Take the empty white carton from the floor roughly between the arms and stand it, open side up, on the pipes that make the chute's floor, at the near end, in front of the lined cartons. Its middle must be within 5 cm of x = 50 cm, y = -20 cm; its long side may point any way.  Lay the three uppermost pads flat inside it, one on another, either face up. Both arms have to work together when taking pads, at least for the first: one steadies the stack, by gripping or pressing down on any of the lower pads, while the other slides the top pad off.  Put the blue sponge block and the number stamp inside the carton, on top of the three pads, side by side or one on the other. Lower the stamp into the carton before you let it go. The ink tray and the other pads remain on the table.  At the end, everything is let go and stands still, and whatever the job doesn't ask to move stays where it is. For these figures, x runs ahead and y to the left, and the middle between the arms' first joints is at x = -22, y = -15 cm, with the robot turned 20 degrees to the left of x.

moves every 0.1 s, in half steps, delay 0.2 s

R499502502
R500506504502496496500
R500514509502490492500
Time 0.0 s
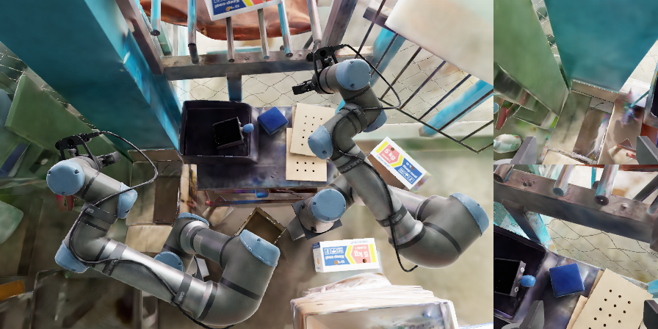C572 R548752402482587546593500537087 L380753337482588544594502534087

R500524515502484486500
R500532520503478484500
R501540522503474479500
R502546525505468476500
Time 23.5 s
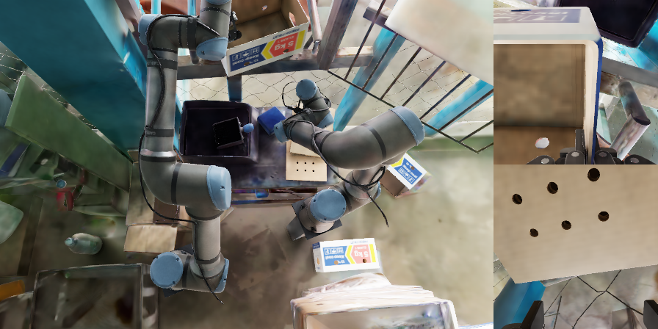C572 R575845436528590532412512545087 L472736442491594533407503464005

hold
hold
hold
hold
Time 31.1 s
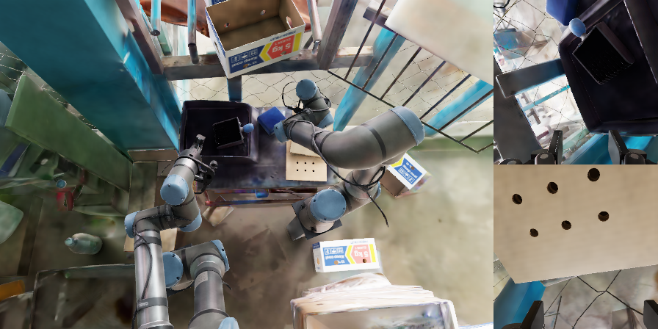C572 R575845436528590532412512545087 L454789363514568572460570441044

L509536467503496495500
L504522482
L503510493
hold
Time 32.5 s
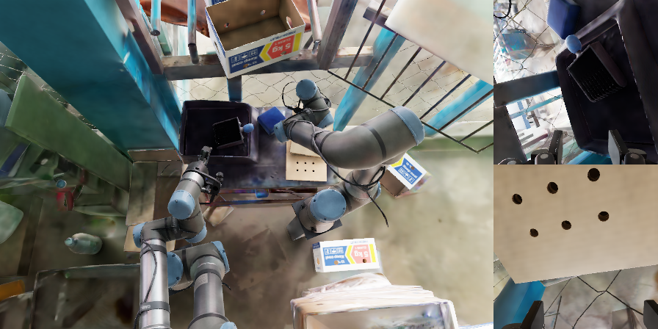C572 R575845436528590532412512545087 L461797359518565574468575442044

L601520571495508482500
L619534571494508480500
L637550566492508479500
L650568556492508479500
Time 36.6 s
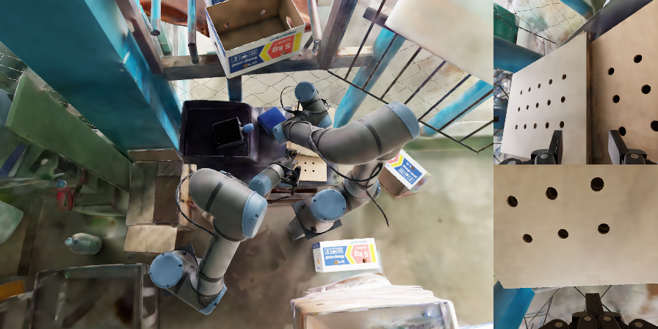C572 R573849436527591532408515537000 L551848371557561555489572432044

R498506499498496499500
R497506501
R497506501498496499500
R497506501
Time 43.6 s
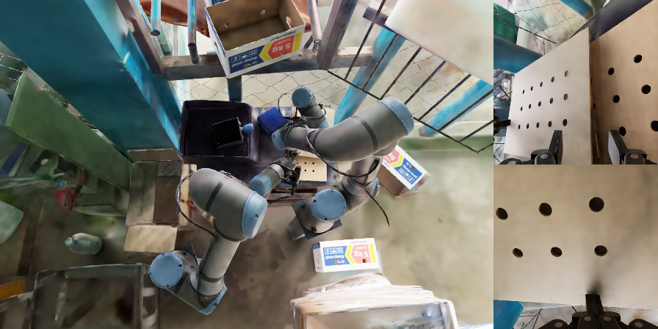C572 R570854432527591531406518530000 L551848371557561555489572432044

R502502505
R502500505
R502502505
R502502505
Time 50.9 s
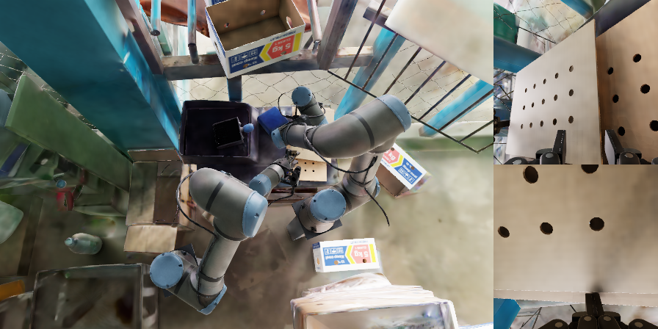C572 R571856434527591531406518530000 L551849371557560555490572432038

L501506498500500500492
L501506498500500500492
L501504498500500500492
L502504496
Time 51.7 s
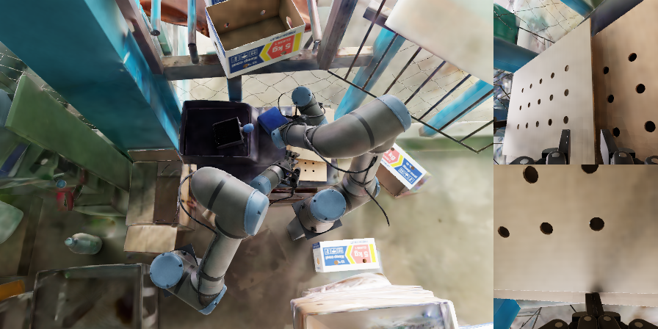C572 R571856434527591531406518530000 L551851370558560556490573432030

L503504499500500500493
L503504499500500500493
L503504499
L501506498
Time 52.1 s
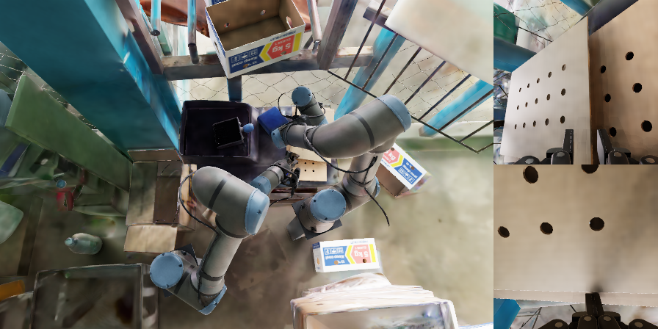C572 R571856434527591531406518530000 L551852370557560555490573432024

L501504498
L503504499
hold
L503504499
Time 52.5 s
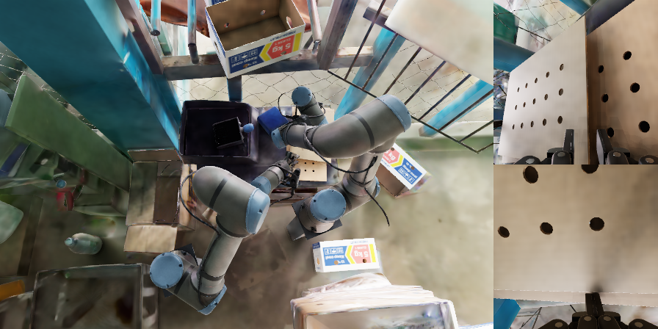C572 R571856434527591531406518530000 L551853370557560555490573432023

hold
hold
L500502500
hold
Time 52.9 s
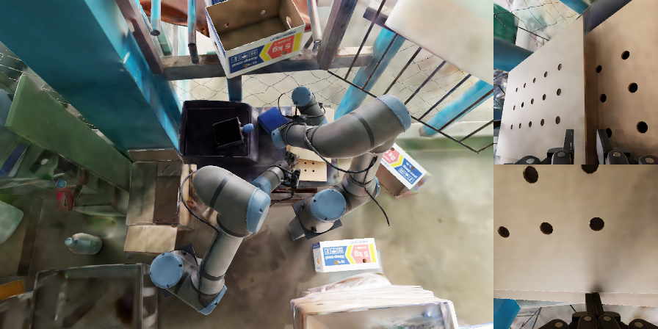C572 R571856434527591531406518530000 L551853370557560555490572432023

L500504500
hold
L502504501
hold
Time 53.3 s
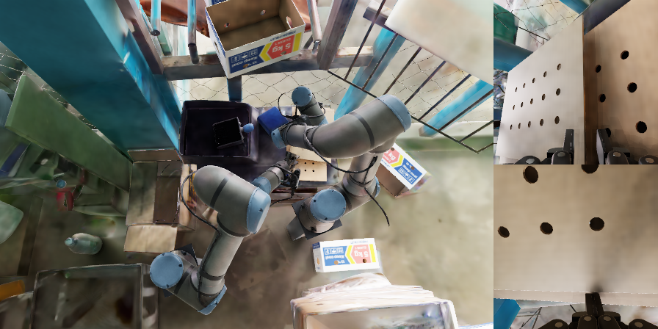C572 R571856434527591531406518530000 L551854370557560555490572432023

L502502501
L501502498
L500504500
hold
L500500500
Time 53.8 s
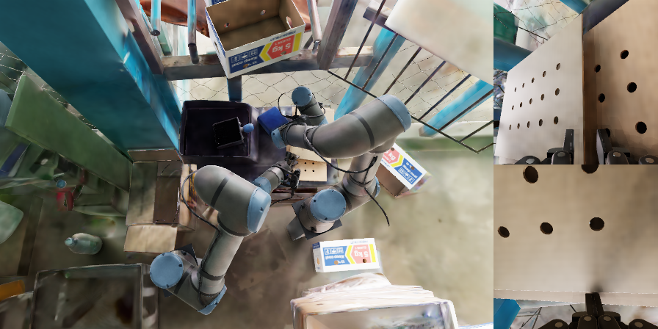C572 R571856434527591531406518530000 L552854370557560556490573432023

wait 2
L500496500
L500494500
L501492503
L501494503
L499496502
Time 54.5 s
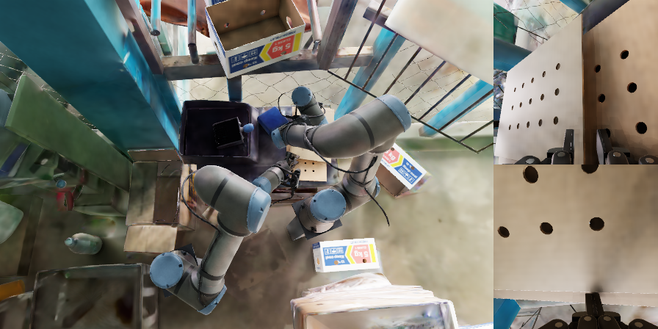C572 R571856434527591531406518530000 L552854370557560555490572432023

L500496500
L500496500
L497494503
L491494505
L492496512
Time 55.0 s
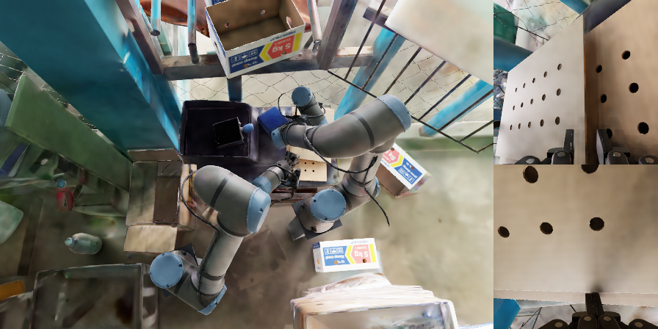C572 R571856434527591531406518530000 L552854370557560555490572432023

L499498517
L502498523
L502500523
L501490516509500500500
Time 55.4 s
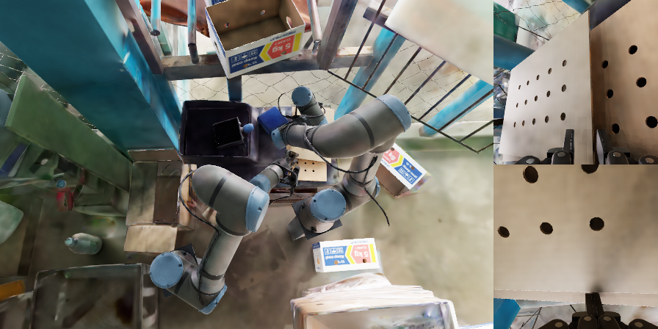C572 R571856434527591531406518530000 L551853372557560555490573432023

L501478507519500498500
L501464503526500497500
L500462500526500497500
L500454504528500497500
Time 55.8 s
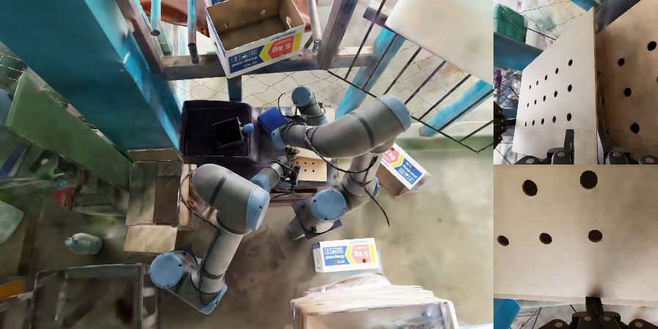C572 R571856434527591531406518530000 L551850375558555560491578438023

L500450509529500496500
L501450512526500497495
L502452514524500496495
L501470512516500499491
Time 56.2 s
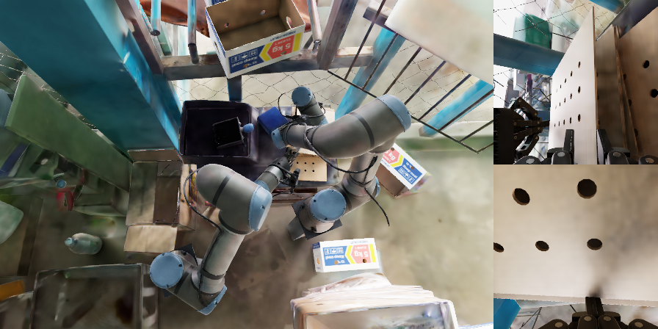C572 R571856434527591531406518530000 L551841376559542568493587452023

L501486512510500498500
L500498509
L500498509
L501498507502500501500
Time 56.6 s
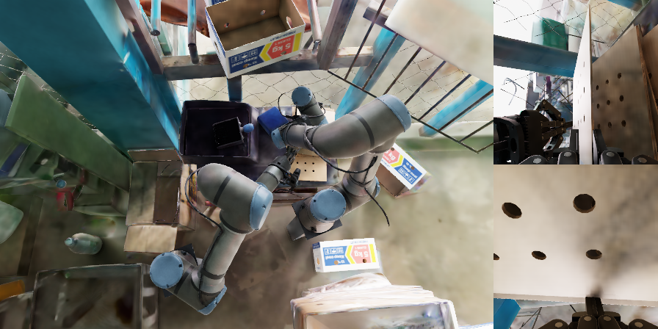C572 R571856434527591531406518530000 L552835378560535572494592461015

L501496507
L501496507
L500500504
L500498504503500499500
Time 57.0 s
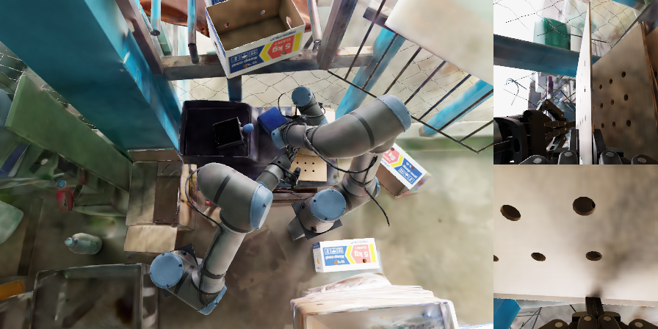C572 R571856434527591531406518530000 L552835379560534572494592462014

L499498506
L499498506
L501500507
L502500505
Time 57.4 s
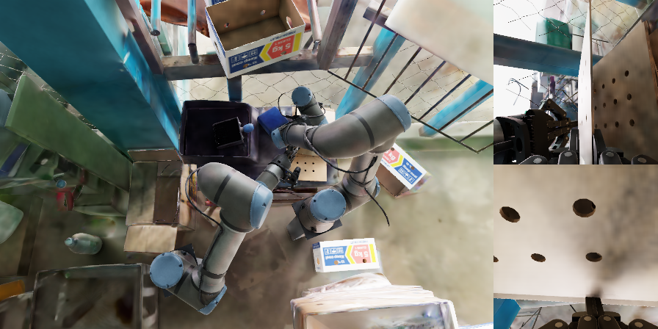C572 R571856434527591531406518530000 L552834380560533573495593463014

L501498507502500501500
L500498504
L499498506
L499498506503500499500
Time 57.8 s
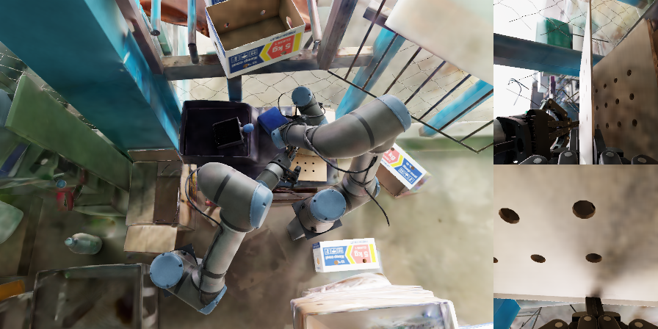C572 R571856434527591531406518530000 L552834381560533573494593463014

L500500504503500499485
L499500502503500499485
L500502500500500500485
L500502500500500500495
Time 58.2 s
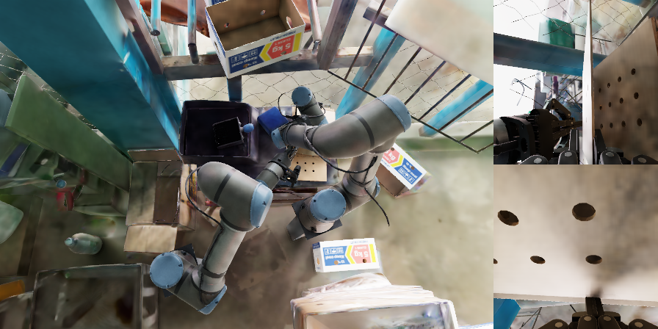C572 R571856434527591531406518530000 L552833382560531573495593464009

L500502500500500500495
L500502500500500500495
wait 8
L498496490
L495494478
L495492467
L496490465
L495490467
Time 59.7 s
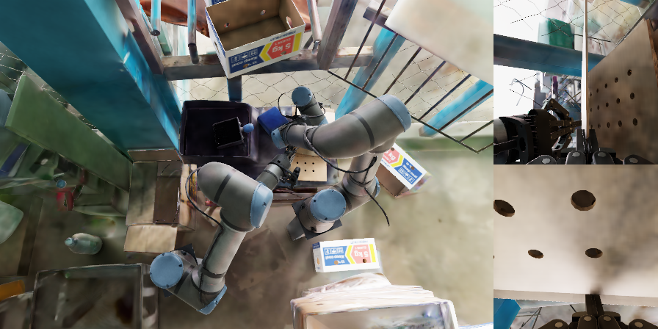C572 R571856434527591531406518530000 L552834380560532573495593464004

L494490466
L495490467
L496490470
L483472470493504501495
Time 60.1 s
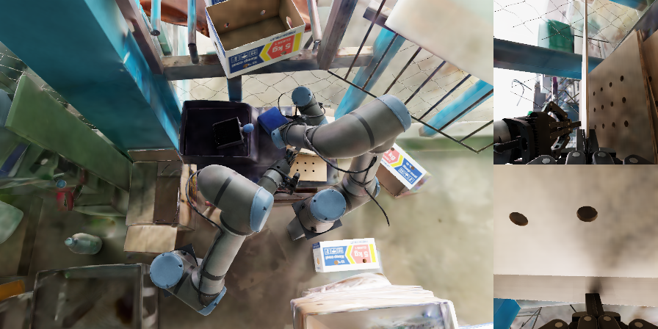C572 R571856434527591531406518530000 L551833374560532573495593464004

L469454466485510504495
L453428454475516506495
L446416446471520506495
L438406438466522506495
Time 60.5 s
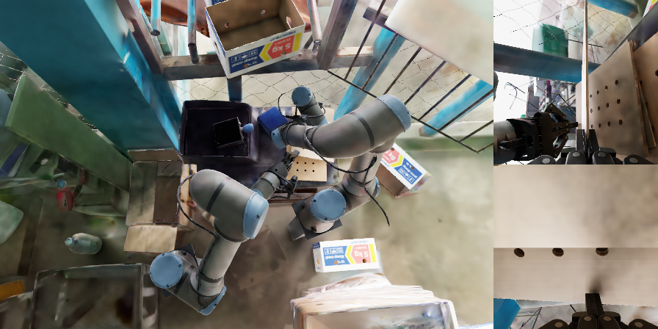C572 R571856434527591531406518530000 L547828368562537569492591459004

L436404437466522506495
L436404437466522506495
L436404437468522507495
L436404437469522505495
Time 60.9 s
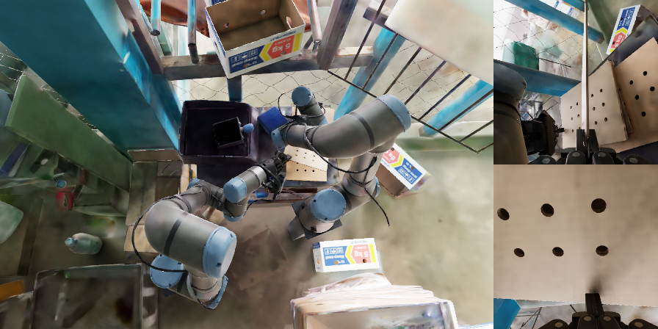C572 R571856434527591531406518530000 L536811357569553550481579442004

L435404437469520505495
L431402448470512504495
L428402456470504504495
L423402471473490501495
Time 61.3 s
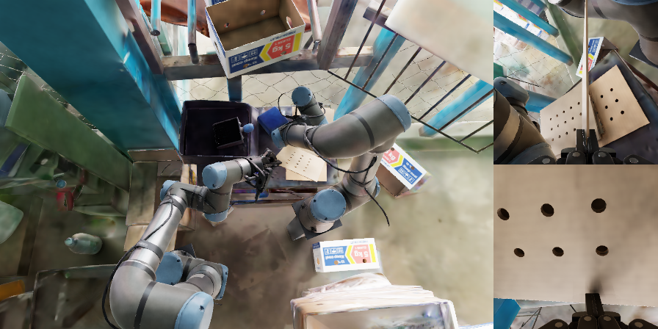C572 R571856434527591531406518530000 L525795346571564528470565430004

L418402477475480502495
L415402485478472501495
L415402485478470501495
L416404487478470501495
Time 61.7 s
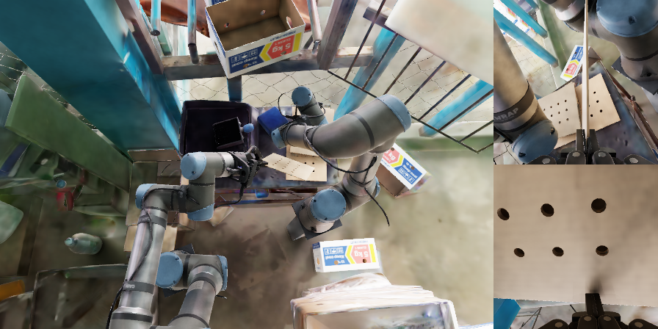C572 R571856434527591531406518530000 L510777340569569521474551418004

L416404487478472501495
L414404486478472501495
L415404485478470501495
L418406486478470501495
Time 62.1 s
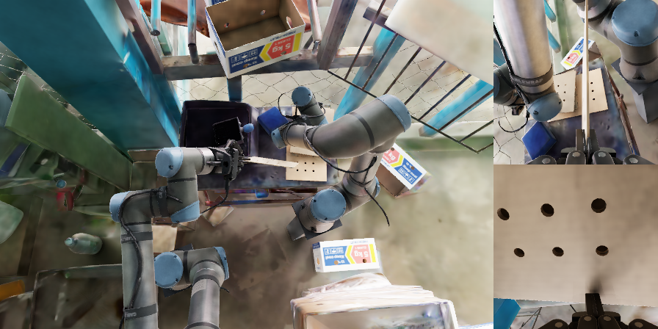C572 R571856434527591531406518530000 L495760338565573523490538408004

L421408490478470499495
L435418498484470492495
L448428507488468488495
L471440520495468482495
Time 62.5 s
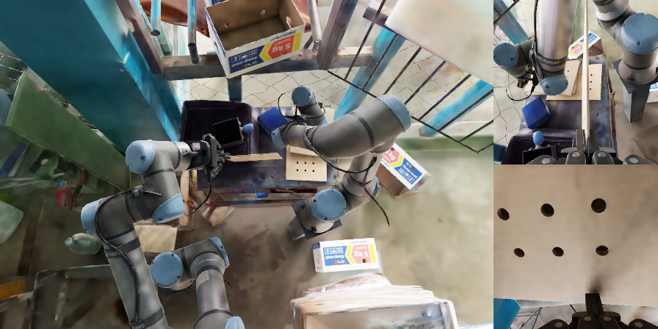C572 R571856434527591531406518530000 L480743336561576524509524403004

L484446526497466479495
L493452530501464474495
L494452532501464474495
L494454532501464474495
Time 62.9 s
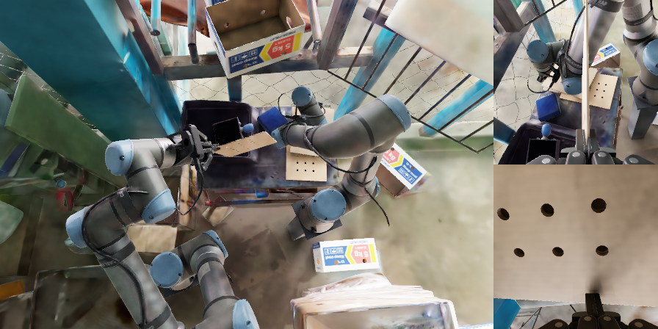C572 R571856434527591531406518530000 L474732340563570534531518407004

L494456532501466474495
L492456532501464474495
L494454532501464474495
L494454532499464473495
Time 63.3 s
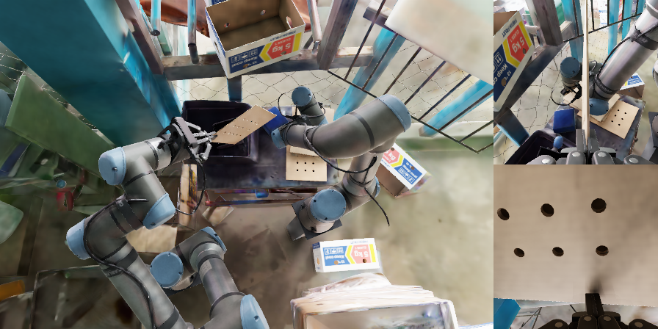C572 R571856434527591531406518530000 L473723346564559549554511416004

L495454531502464472495
L493456530501464474495
L493456530501464474495
L492456532499466473495
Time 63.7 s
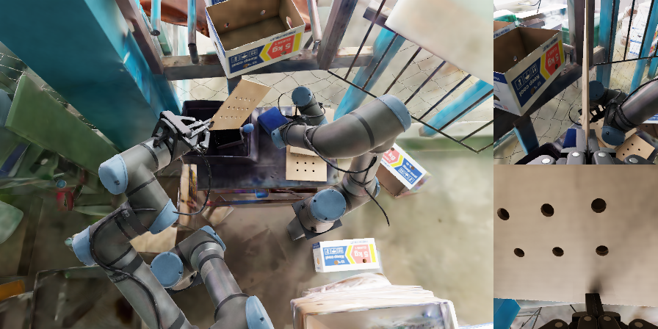C572 R571856434527591531406518530000 L471715352560548564573501431004

L492456532501466474495
L492456532501466474495
L492458532501464474495
L492458532500464471495
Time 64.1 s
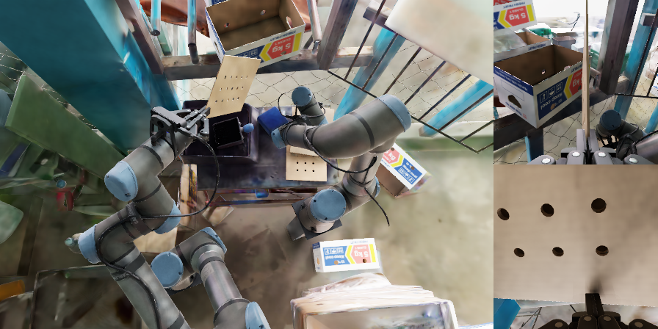C572 R571856434527591531406518530000 L470706358551538577585489449004

L492458532500464471495
L492460532499466473495
L493458530500466476495
L493462525501472478495
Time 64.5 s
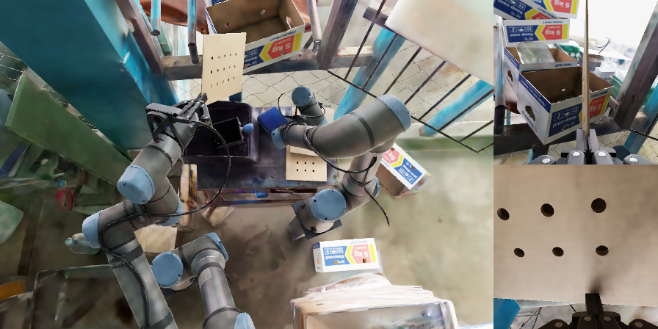C572 R571856434527591531406518530000 L468698364538530587591473469004

L494468522502476481495
L497482512501486489495
L500492504500494496495
hold
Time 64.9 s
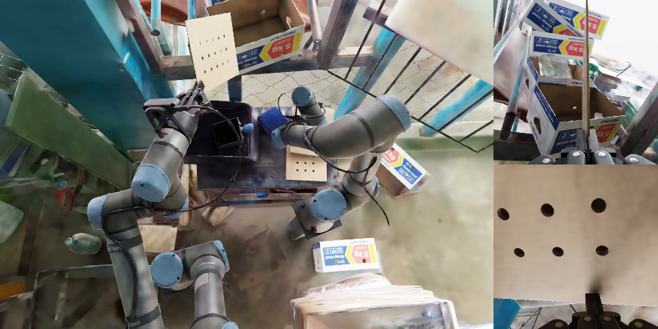C572 R571856434527591531406518530000 L467692368526525593591462485004

hold
hold
hold
L503496508498502499495
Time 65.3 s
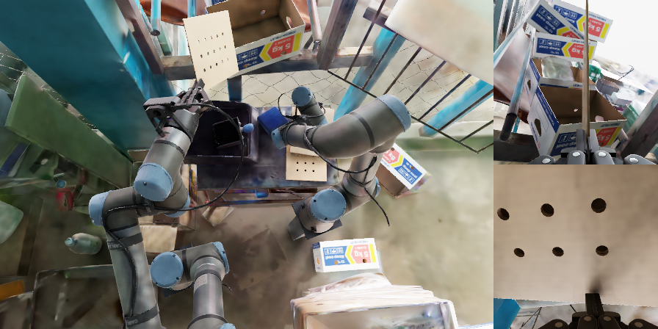C572 R571856434527591531406518530000 L467691369525525593591461486004

L510488536496504494495
L518480575491510487495
L530478615485514480495
L539480644480518476495
L546492667477518474495
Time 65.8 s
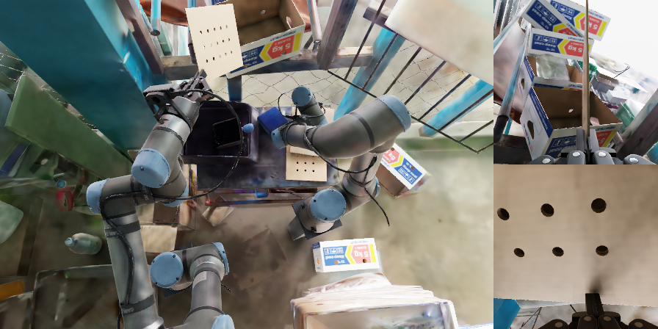C572 R571856434527591531406518530000 L469689377530527591588456484004

L551508676476518471495
L554524677475518473495
L556538665477518474495
L551544643479516479495
